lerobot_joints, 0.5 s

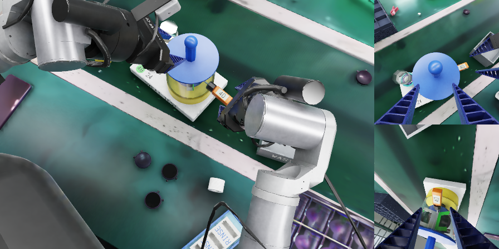R joints -55 -3 18 -72 -38 82 27, 463 98 138, 20 45 -87, -95 -11 -28, 51. L joints -15 46 0 -137 38 88 63, 419 236 232, 67 -15 -73, -21 -98 0, 60. Camera 188 -68 869, 21 24 -95, 75 -66 0
{"right_j1.pos": -55.4, "right_j2.pos": -3.2, "right_j3.pos": 17.9, "right_j4.pos": -72.1, "right_j5.pos": -37.6, "right_j6.pos": 81.7, "right_j7.pos": 26.7, "right_grip.pos": 50, "left_j1.pos": -15.1, "left_j2.pos": 46.0, "left_j3.pos": -0.2, "left_j4.pos": -136.7, "left_j5.pos": 38.1, "left_j6.pos": 87.6, "left_j7.pos": 63.4, "left_grip.pos": 58}

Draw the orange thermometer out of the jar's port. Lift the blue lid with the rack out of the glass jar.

{"right_j1.pos": -59.1, "right_j2.pos": -3.7, "right_j3.pos": 19.3, "right_j4.pos": -62.4, "right_j5.pos": -43.1, "right_j6.pos": 77.2, "right_j7.pos": 23.4, "right_grip.pos": 44, "left_j1.pos": -15.7, "left_j2.pos": 44.2, "left_j3.pos": -3.4, "left_j4.pos": -131.6, "left_j5.pos": 35.0, "left_j6.pos": 83.1, "left_j7.pos": 65.9, "left_grip.pos": 46}
